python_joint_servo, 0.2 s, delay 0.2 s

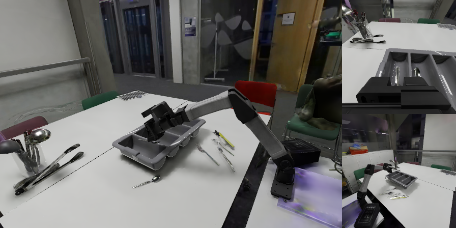R joints 20 130 106 -9 14 8, 591 173 144, 85 5 -53, 7 -100 1, 5. Camera 14 753 646, 55 -73 -41, -81 -58 -5
arm.servo_j([0.340, 2.261, 1.849, -0.160, 0.240, 0.136])
arm.gripper.move(0.005)

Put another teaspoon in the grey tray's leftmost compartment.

arm.servo_j([0.340, 2.530, 2.257, -0.306, 0.298, 0.180])
arm.gripper.move(0.000)
